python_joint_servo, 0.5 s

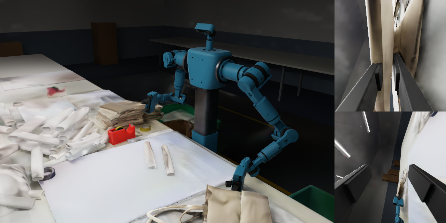R joints 89 -79 60 108 -131 8 41, 412 -158 308, 80 60 8, 17 -9 -98, 60. L joints -58 -62 104 -95 92 52 -41, 411 671 89, 85 51 -12, -7 -11 -99, 13. Camera 1339 1476 951, -53 -78 -34, -83 56 0
right.servo_j([1.546, -1.387, 1.054, 1.879, -2.293, 0.138, 0.718])
right.gripper.move(0.060)
left.servo_j([-1.009, -1.090, 1.817, -1.651, 1.610, 0.907, -0.717])
left.gripper.move(0.013)

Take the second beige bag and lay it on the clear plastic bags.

right.servo_j([1.551, -1.378, 1.048, 1.873, -2.287, 0.132, 0.721])
left.servo_j([-1.007, -1.082, 1.818, -1.645, 1.610, 0.900, -0.731])
left.gripper.move(0.000)
